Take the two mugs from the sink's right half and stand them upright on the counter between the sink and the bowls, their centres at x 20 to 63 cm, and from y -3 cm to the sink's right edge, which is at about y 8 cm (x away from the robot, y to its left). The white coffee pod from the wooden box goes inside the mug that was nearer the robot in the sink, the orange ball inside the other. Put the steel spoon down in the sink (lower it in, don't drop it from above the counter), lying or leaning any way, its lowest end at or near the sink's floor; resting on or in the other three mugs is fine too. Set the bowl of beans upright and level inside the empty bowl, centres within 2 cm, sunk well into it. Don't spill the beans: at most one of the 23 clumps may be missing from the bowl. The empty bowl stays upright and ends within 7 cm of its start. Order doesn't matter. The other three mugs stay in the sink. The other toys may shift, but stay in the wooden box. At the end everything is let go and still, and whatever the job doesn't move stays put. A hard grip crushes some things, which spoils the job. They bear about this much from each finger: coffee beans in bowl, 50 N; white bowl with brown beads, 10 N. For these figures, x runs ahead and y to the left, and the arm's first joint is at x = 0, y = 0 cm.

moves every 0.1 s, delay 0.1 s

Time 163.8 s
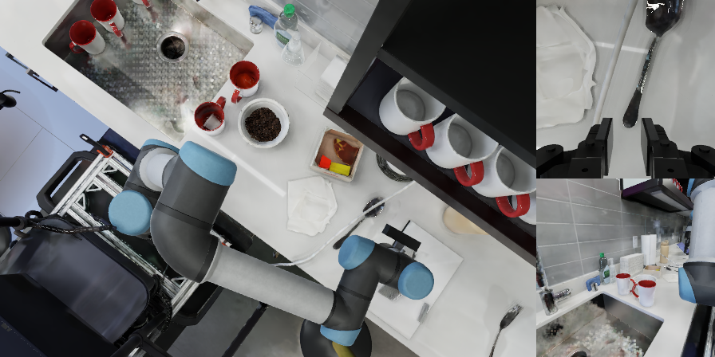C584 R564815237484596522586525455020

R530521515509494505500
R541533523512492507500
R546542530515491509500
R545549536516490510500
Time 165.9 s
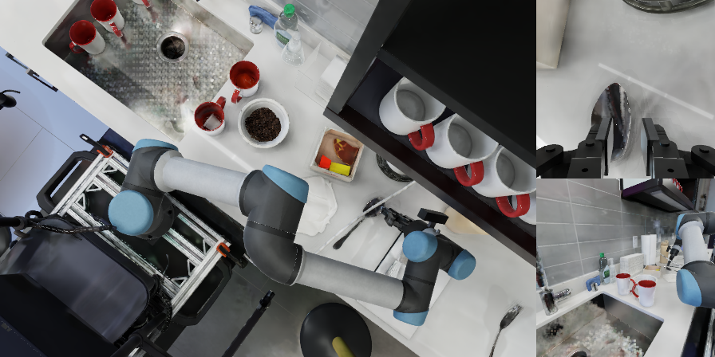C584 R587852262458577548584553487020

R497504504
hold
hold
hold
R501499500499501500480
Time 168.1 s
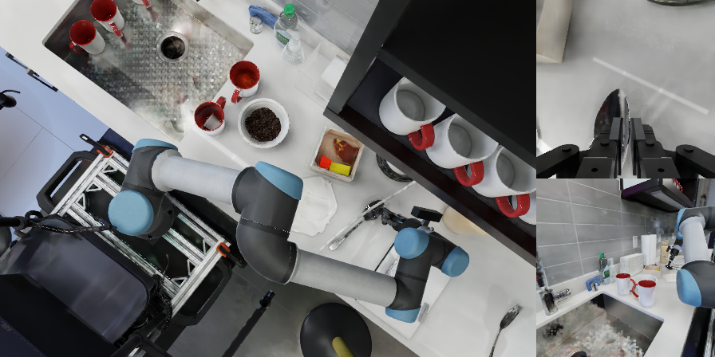C584 R584841256463583542588545489006

R458387431482486478494
R456400441483488482494
R466431461488492488494
R483466481494497494494
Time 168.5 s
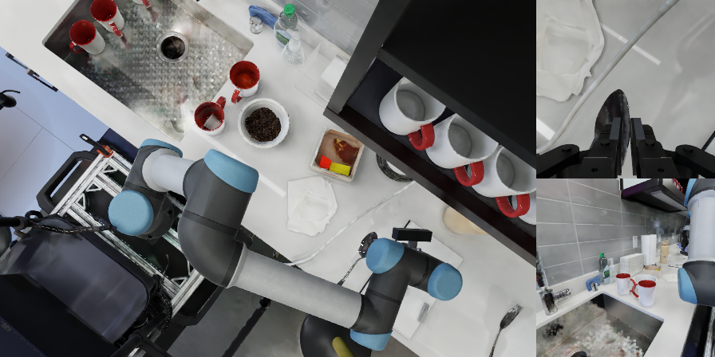C584 R571809236477595521597525496006

R496489494498499498494
R500497498
R500497499
hold
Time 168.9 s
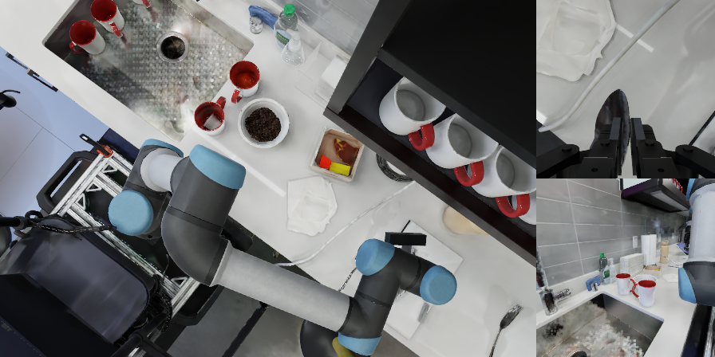C584 R568804233479596518598522497006

R501498499
R501498499
hold
R500499506
R500500523500498499494
R499501550499496499494
R496501578499493500494
R489502603499491500494
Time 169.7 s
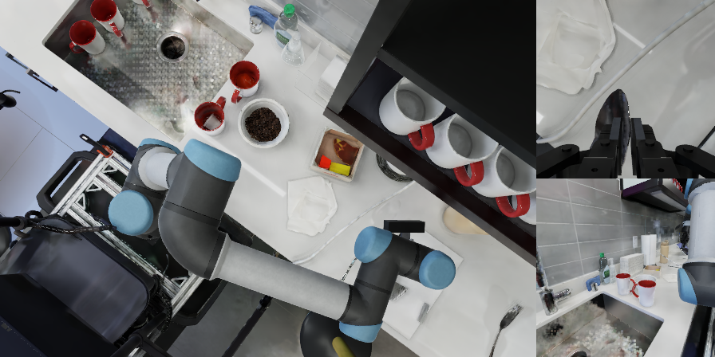C584 R568805248479597516598521501006

R479503622500488500494
R465504637500487499494
R449505646500485500494
R462504596500491500494
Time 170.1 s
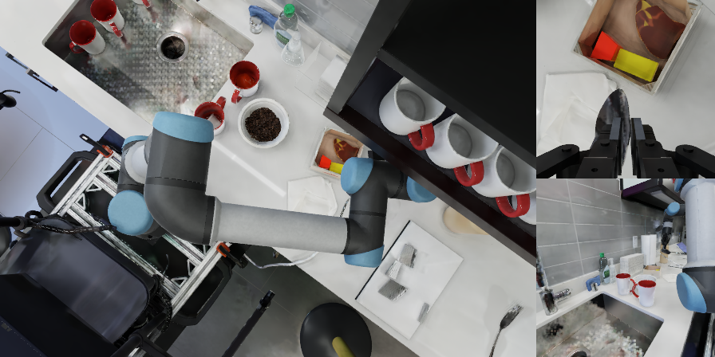C584 R559806287478597513597520515006

R450504597500490500494
R432506606500488500494
R437505595500489500494
R427505588500489500494
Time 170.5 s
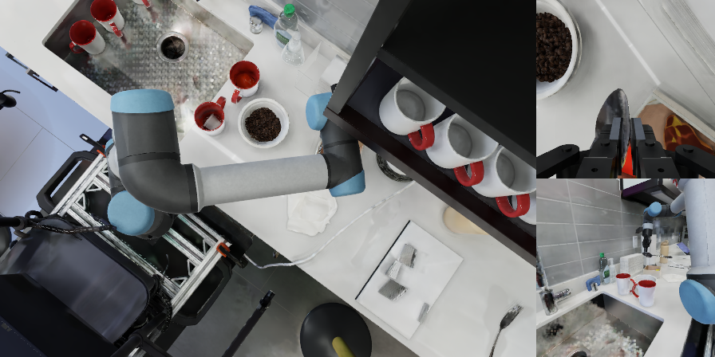C584 R535808331476597508593520532006

R410506589500488500494
R418506579500489500494
R412506567501489500494
R398508563501488500494
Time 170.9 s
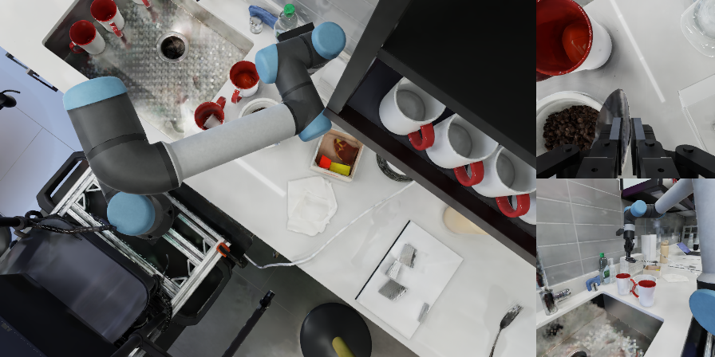C584 R511810355475597505588520543006

R407507556500489501494
R408507543500490501494
R402507535500489501494
R368511539500486500494
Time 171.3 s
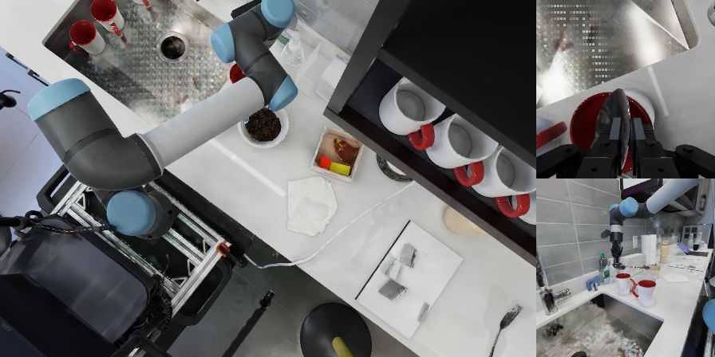C584 R473812375474597502580520557006

R381509525500487500494
R396509513500489501494
R415507505500491501494
R437506500499494501494
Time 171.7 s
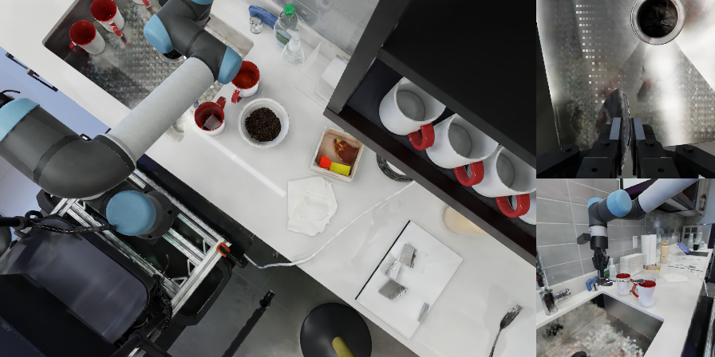C584 R434815382474596498570521568006

R461504499499496500494
R483502499
R494501499
hold
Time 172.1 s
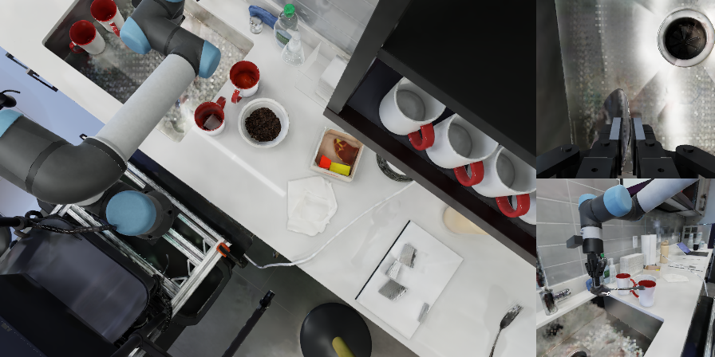C584 R425816381474597496567521571006

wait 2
R497509503
R493531510498497502494
R485563518497492504494
R474594521494488506494
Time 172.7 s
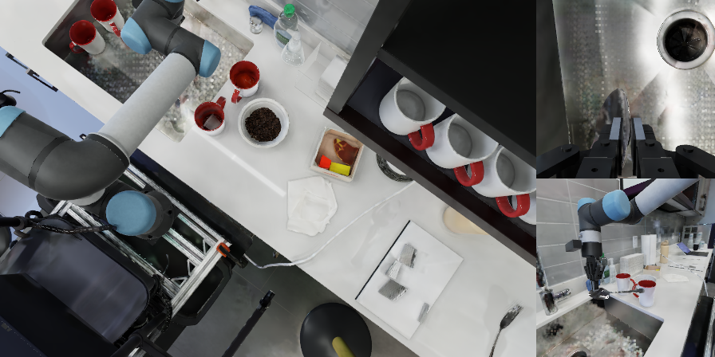C584 R423822383473596495566522572006

R464616517493485507494
R455627508492484508494
R451627496493484508494
R451616485493486507494
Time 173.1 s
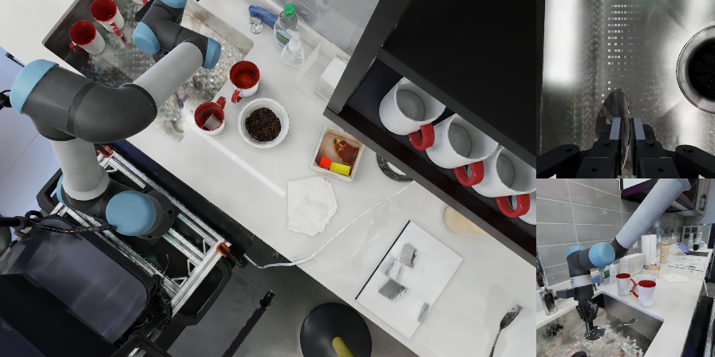C584 R408868389467592480548534581006

R459594480494489505494
R472562483496493503494
R487529490498496502494
R496509496
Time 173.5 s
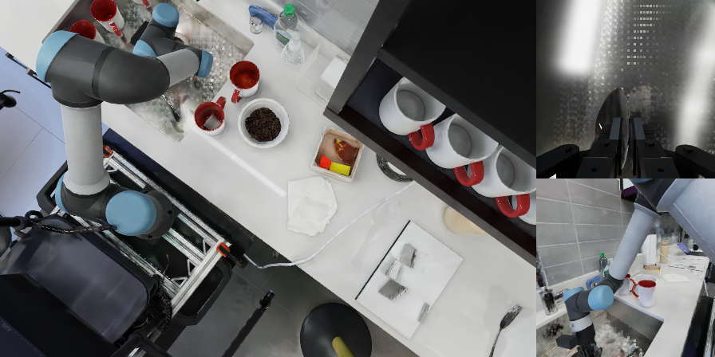C584 R398893384465590473538540583006

R499503498
R499503499
R499503499
R499502499
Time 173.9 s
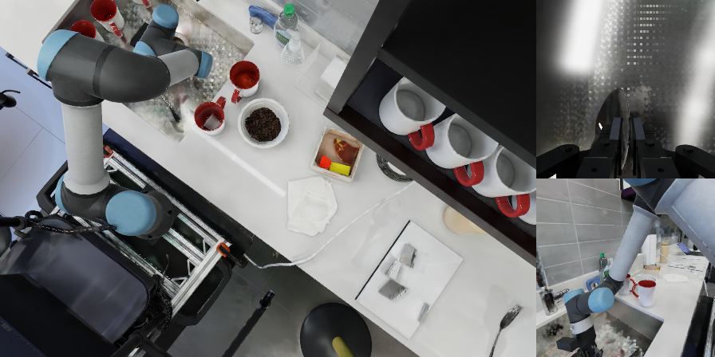C584 R398893383465589472537541584006

R499502499
hold
hold
R502494501500500500522
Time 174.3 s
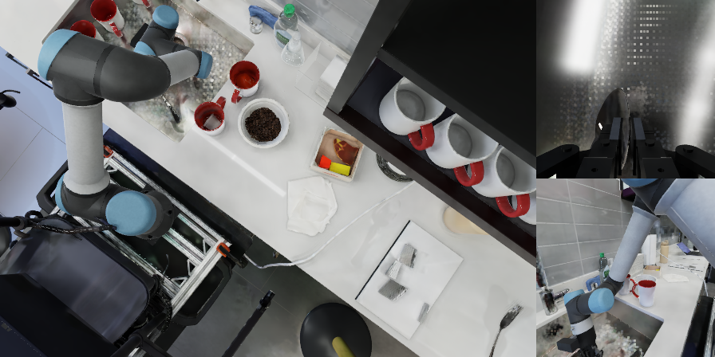C584 R397893383465589472537541583006

R504489502500500500522
R506484502500500500522
R507483503501500500509
R507482503
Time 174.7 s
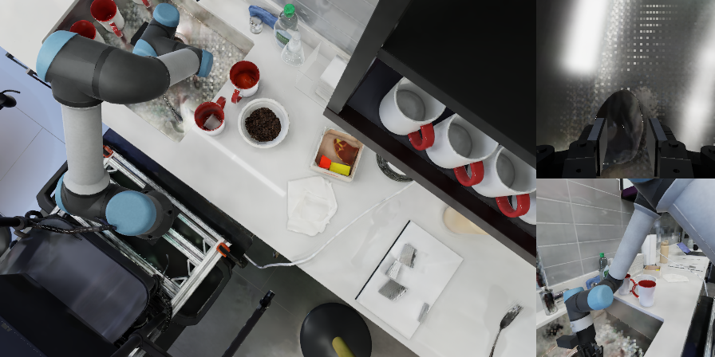C584 R399889383464589471536542583028

R507482504
R507482503
R508481504
R506486503
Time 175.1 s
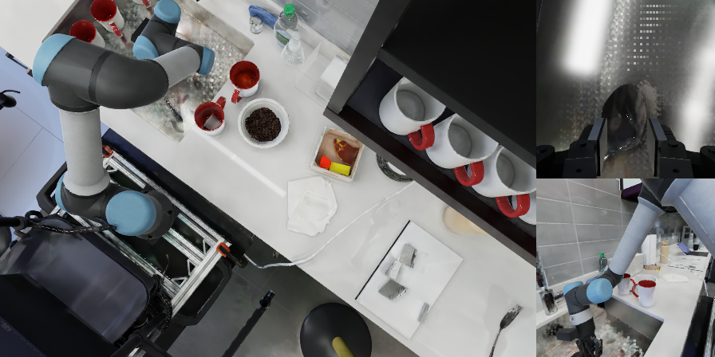C584 R400884384464589472536541583028

R506487503
R506486503
R508481504
R508481504
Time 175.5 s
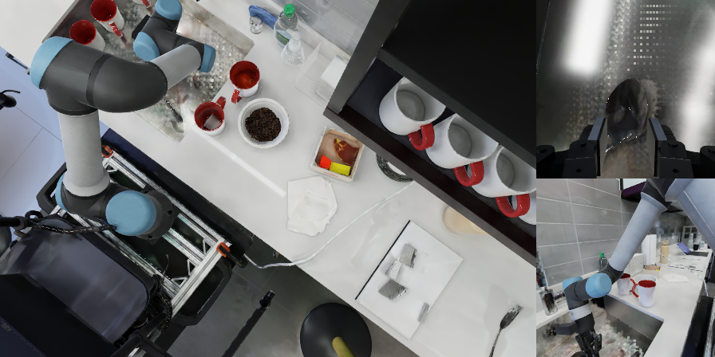C584 R402880385464589472536541583028

R508481503
R508481503
R508481503
R508481504
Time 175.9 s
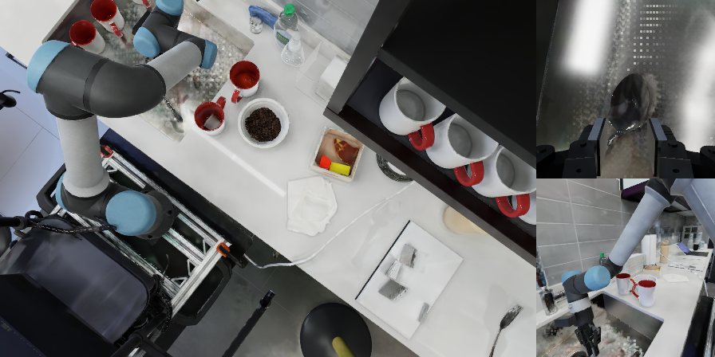C584 R404874385464589472536541583028

R506487503
R504492502
R502497501
R502497501
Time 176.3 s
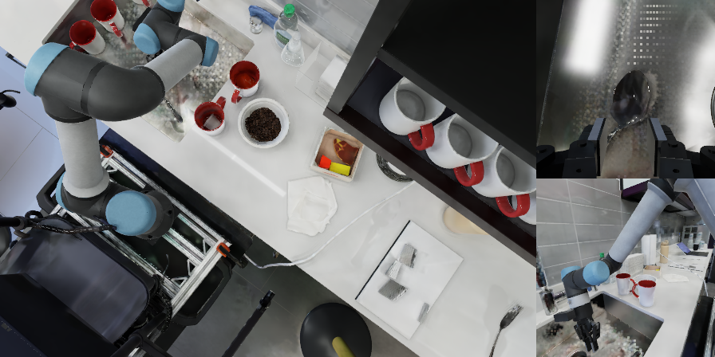C584 R405871386464589472536541584028

R501498501
hold
hold
hold
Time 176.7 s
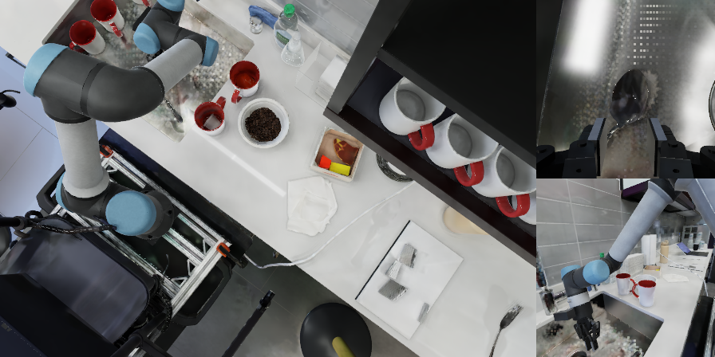C584 R405871386465589472537541584028

hold
hold
hold
hold
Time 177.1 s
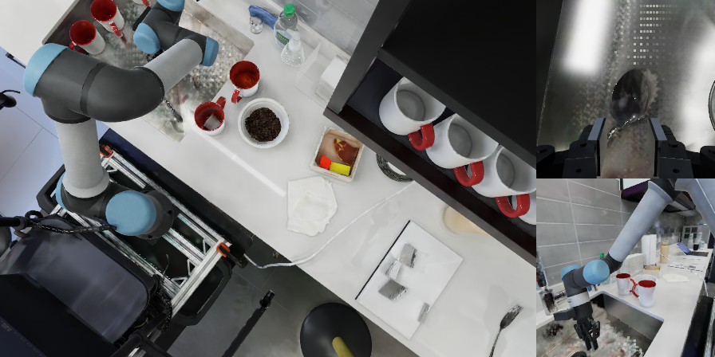C584 R405871386465589472537541584028

hold
hold
hold
hold
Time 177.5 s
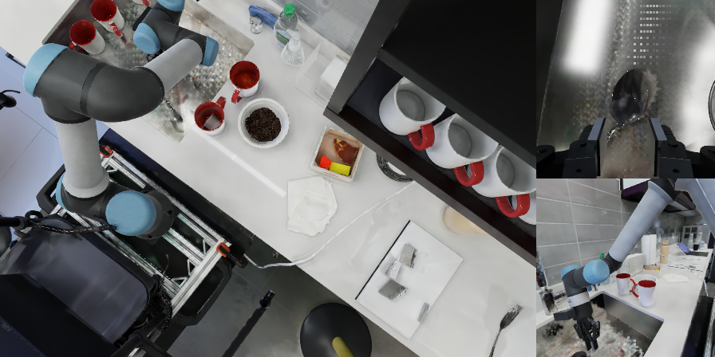C584 R405871386465589472537541584028

hold
hold
hold
hold
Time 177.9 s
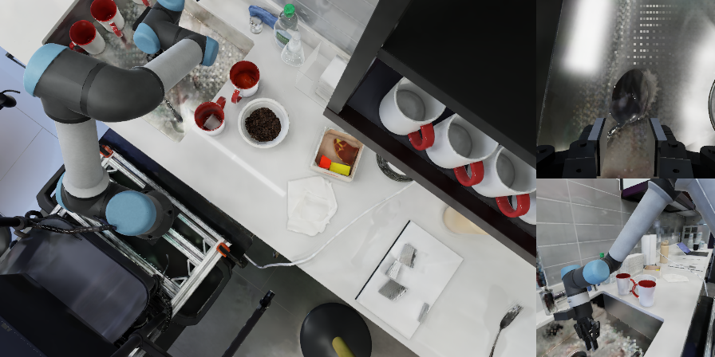C584 R405871386465589472537541584028

done
